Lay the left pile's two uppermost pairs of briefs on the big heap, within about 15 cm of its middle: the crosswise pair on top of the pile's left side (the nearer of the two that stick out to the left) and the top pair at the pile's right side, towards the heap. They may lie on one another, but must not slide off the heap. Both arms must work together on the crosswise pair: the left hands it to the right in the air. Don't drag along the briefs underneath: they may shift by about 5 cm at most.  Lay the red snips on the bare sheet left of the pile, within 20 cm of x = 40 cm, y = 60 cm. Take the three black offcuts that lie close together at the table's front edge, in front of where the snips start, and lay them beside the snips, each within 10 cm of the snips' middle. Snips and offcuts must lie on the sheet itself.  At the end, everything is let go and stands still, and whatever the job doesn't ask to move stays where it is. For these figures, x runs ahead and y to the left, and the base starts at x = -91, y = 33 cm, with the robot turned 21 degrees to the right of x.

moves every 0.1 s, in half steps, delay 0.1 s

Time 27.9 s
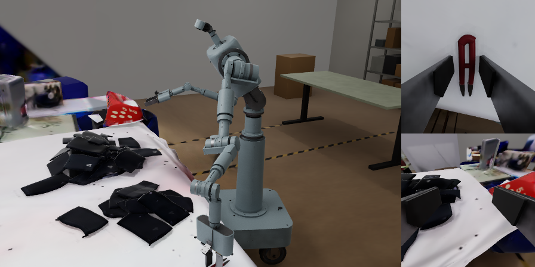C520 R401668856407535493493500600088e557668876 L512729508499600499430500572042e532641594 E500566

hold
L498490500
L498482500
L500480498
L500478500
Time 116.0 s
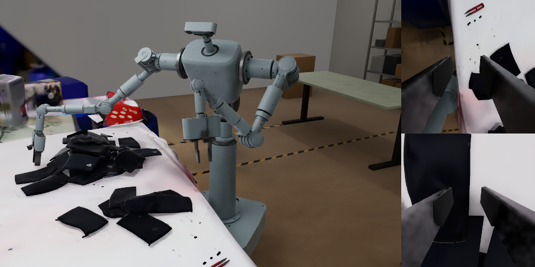C520 R262720710482598488444500583046e362644741 L504656582507597477405499470044e559642608 E500566

R502524499500502500500
R502524499
R502518499e494496511
R500512500e492496512
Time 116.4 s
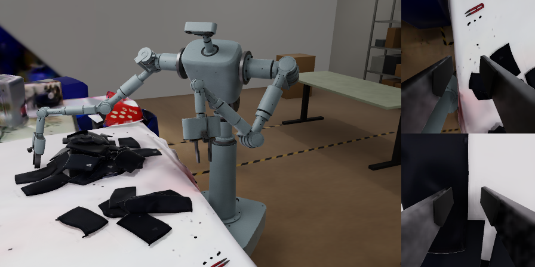C520 R262724710482597487445501584046e362644741 L504656582507597477405499470044e559642608 E500566

R502514499
R500510500
R502510499
R500510500
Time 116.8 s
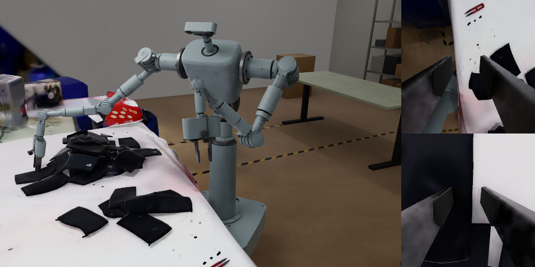C520 R262727709482598487445501584046e361644741 L504656582507597477405499470044e559642608 E500566

R500512500
R502512499
R500510500
R500510500
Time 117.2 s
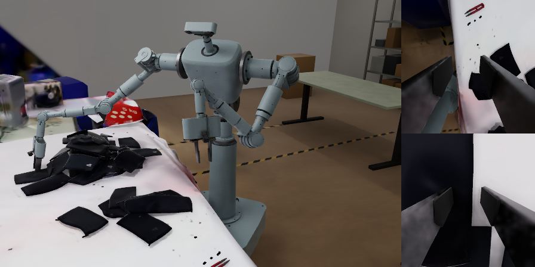C520 R262729709482597487445501584046e361643741 L504656582507597477405499470044e559642608 E500566

R500506500502502499460
R501502502502502499460e495496509
R499500503500500500472e497498512
R502502504500498500487
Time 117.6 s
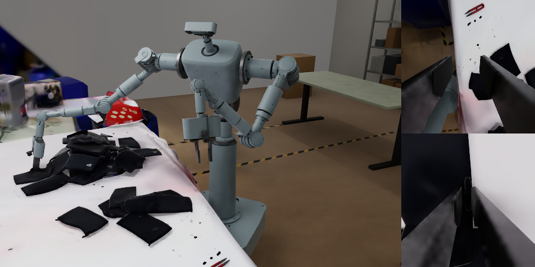C520 R260728709481597487447501584014e360642742 L504656582507597477405499469044e559641608 E500566

R501502502500500500487
R503504501500500500487
R503492501
R504482498
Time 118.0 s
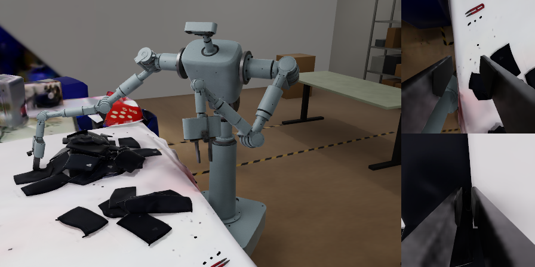C520 R261728709481597487446501584014e360643743 L504656582507597477405499469044e559641608 E500566

R502478499
R502478499
R502478499
R502478499
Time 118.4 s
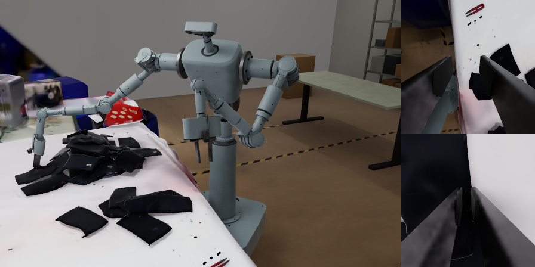C520 R262724709482597487446501584014e361643743 L504656582507597477405499469044e559641608 E500566

R502478499
R502478499
R500488500
Re495496509
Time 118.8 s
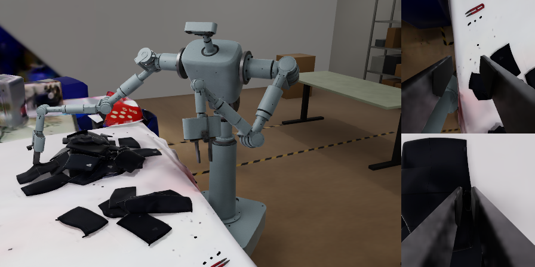C520 R262720709482597487446501584013e361644744 L504656582507597477405499469044e559641608 E500566

hold
hold
hold
hold
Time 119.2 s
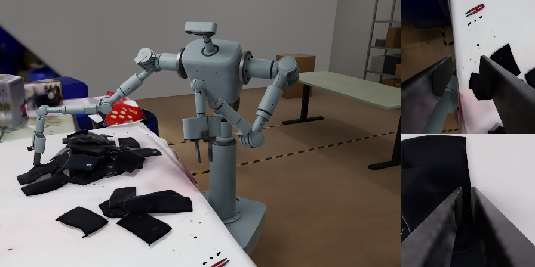C520 R263721708483598487445501584013e361644744 L504656582507597477405499469044e559641608 E500566

hold
hold
R495482502500502500490e495496504
R478430510495506504490e488488521
R465366514491510509490e480478542
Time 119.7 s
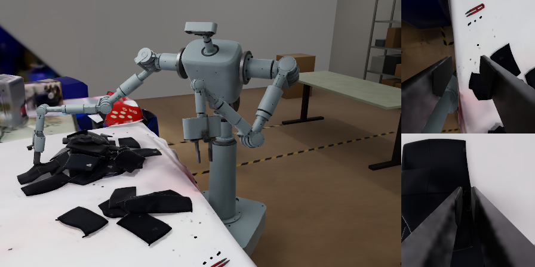C520 R262717709482597487446502584013e360643746 L504656582507597477405499469044e559641608 E500566

R470320516490510511490e472466559
R491298509491504513490e471458571
R522300501494498511490e470452573
R551324496500494509490e474448569
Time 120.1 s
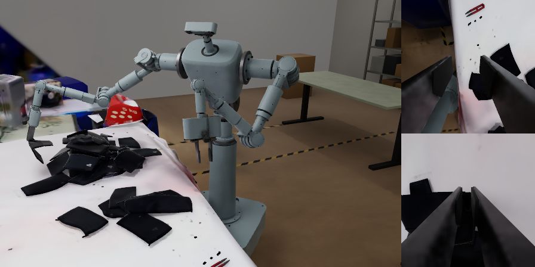C520 R259677710474594480451506587013e355636758 L505656582507597477405499469044e559641608 E500566

R567360498504490505490e479450560
R564402500508490503490e483458545
R540446501505494502490e491474528
R514482502e499492512
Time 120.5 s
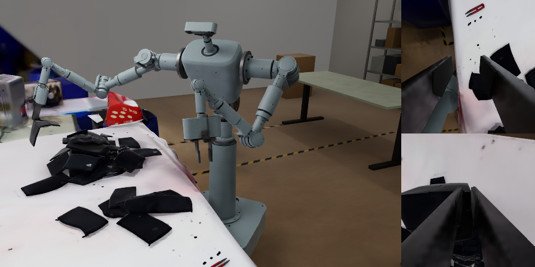C520 R272650709473594480446502584013e351627769 L504656582507597477405499469044e559641608 E500566

hold
hold
hold
hold
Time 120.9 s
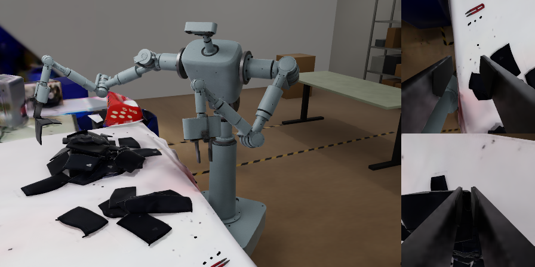C520 R274649709473594481445502584013e350626770 L504656582507597477405499469044e559641608 E500566

hold
hold
hold
hold
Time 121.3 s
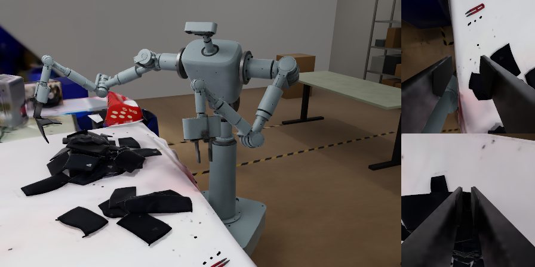C520 R274649709473594481445502584013e350626770 L504656582507597477405499469044e559641608 E500566

hold
hold
hold
hold
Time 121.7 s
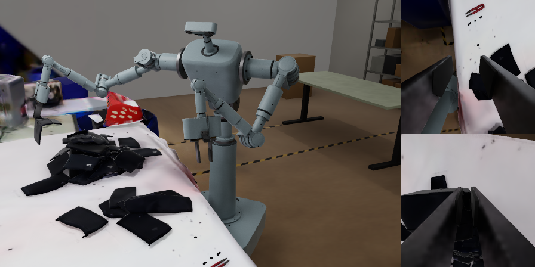C520 R274649709473594481445502584013e350626770 L504656582507597477405499469044e559641608 E500566

hold
hold
hold
hold
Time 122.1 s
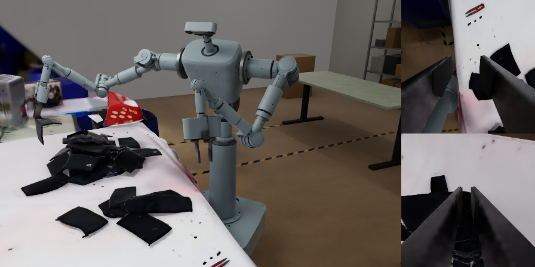C520 R274649709473594481445502584013e350626770 L504656582507597477405499469044e559641608 E500566

hold
hold
hold
hold
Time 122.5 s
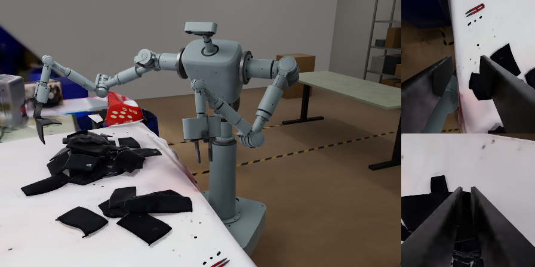C520 R274649709473594481445501584013e350626770 L504656582507597477405499469044e559641608 E500566

hold
hold
hold
hold
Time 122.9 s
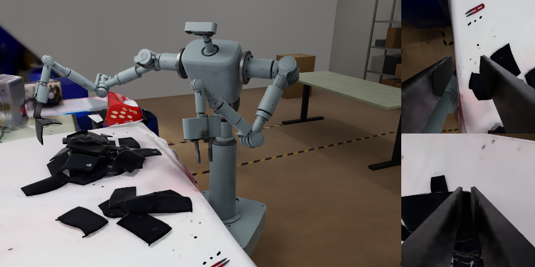C520 R274649709473594481445501584013e350626770 L504656582507597477405499469044e559641608 E500566

hold
hold
hold
R512504501502498499490e504508500
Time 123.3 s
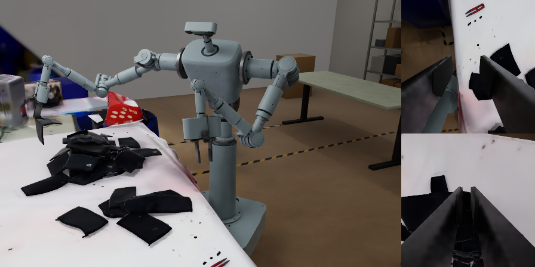C520 R274649709473594481445501584012e351626770 L504656582507597477405499469044e559641608 E500566

R541510508505494498490e515526493
R571518520506492493490e530548488
R594526538508492490490e542562485
R609532560509496487490e554570488
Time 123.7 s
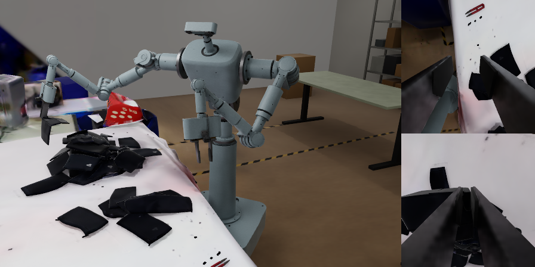C520 R284651714477596484441499581012e355632769 L505656582507597477405499469044e559641608 E500566

R612532576509504485490e561570494
R605532582507508486490e559560499
R587526570506508489490e552548503
R554518546503506492490e532528503
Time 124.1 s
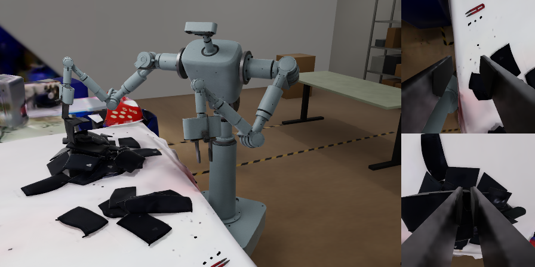C520 R308657730487599491443500582012e366645767 L505656582507597477405499469044e559641608 E500566

R519508518e513510500
R503502503
hold
hold
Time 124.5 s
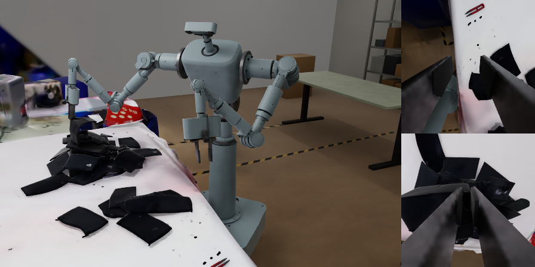C520 R312659734489599492445501583012e370648768 L504656582507597477405499469044e559641608 E500566

hold
R517546518506500493490e528522505
R558632559513500481490e587558517
R573646574514500478490e602562521
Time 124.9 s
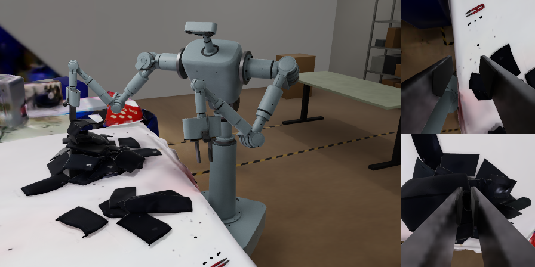C520 R315667737493600495445500583012e373651768 L505656582507597477405499469044e559641608 E500566

R543572542508502488490e552528514
R512516508
hold
hold
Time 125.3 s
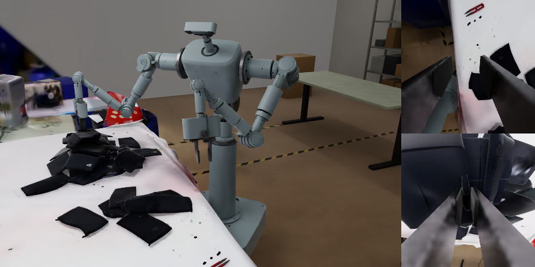C520 R323681745501600499446501584012e385658771 L504656582507597477405499470044e559641608 E500566

hold
hold
hold
hold
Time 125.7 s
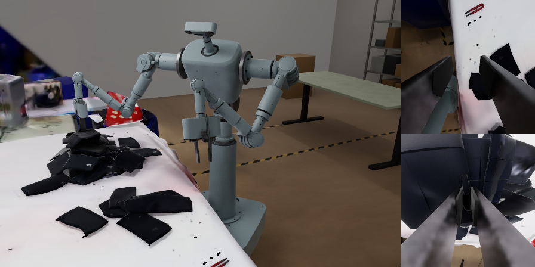C520 R323681745501600499446501584012e385658771 L504656582507597477405499470044e559641608 E500566

hold
R501506502
R501514502
R501516502
R502516504
R502516504
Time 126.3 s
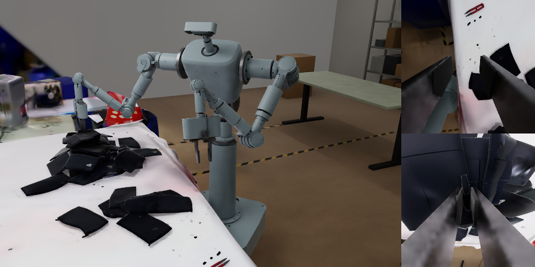C520 R323683746500600499446501584012e386659771 L504656582507597477405499470044e559641608 E500566

R501516502
R501510502500498500521
R501504502500500500521
R500502500502500499511
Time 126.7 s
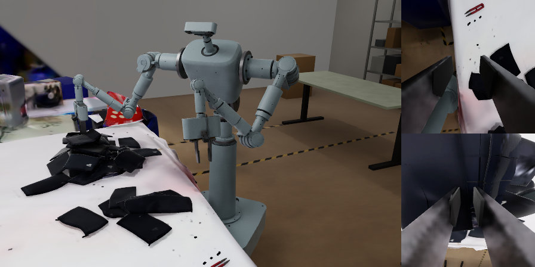C520 R323686746500600500445500584027e388659772 L504656582507597477405499470044e559641608 E500566

hold
hold
hold
R500490500
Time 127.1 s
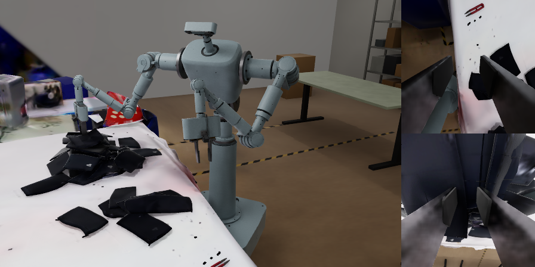C520 R323686746501600500445500584033e388659772 L504656582507597477405499470044e559641608 E500566

R500480500
R500476500
R498476501
R497476499
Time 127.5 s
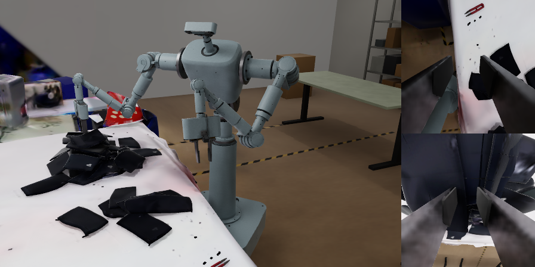C520 R324683746502600501445500584033e386658772 L504656582507597477405499470044e559641608 E500566

R499476498
R498476501
R498476501
R500476500
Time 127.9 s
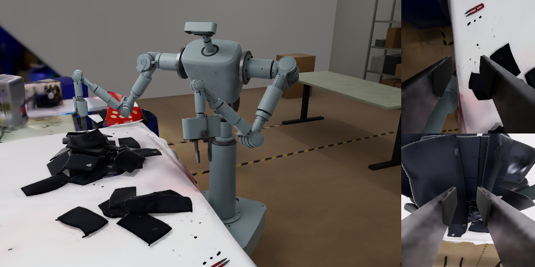C520 R324678746502600501445500584033e383657772 L504656582507597477405499470044e559641608 E500566

R499476498
R497476499
R498476501
R498488501
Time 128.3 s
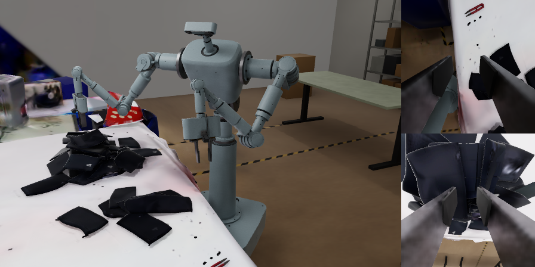C520 R324673746502600501445500584033e380655771 L504656582507597477405499470044e559641608 E500566

hold
hold
hold
hold
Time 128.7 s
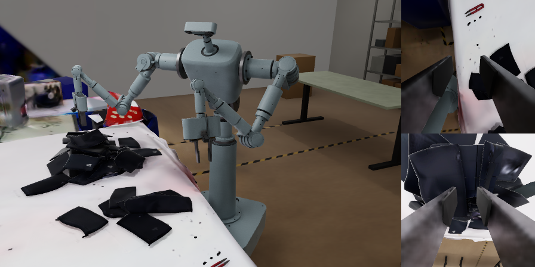C520 R324672746502600501445500584033e379654771 L504656582507597477405499470044e559641608 E500566

hold
hold
hold
hold
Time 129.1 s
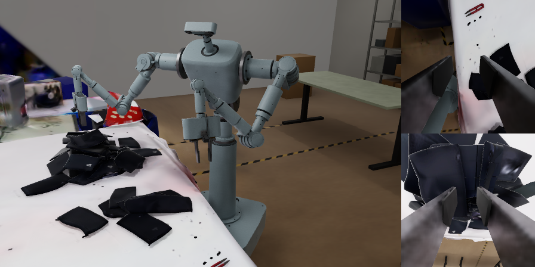C520 R324672746502600501445500584033e379654771 L504656582507597477405499470044e559641608 E500566

hold
hold
hold
hold
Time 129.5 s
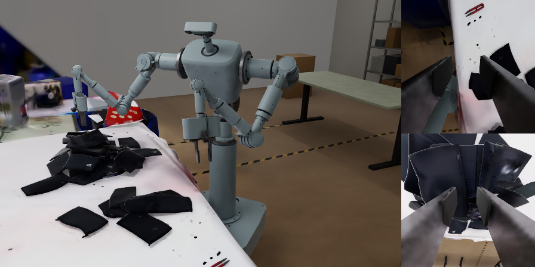C520 R324672746502600501445500584033e379654771 L504656582507597477405499470044e559641608 E500566

hold
hold
hold
hold
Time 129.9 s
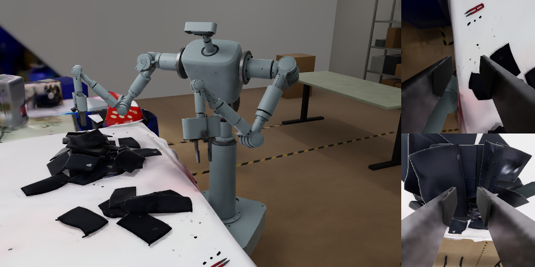C520 R324672746502600501445500584033e379654771 L504656582507597477405499470044e559641608 E500566

done
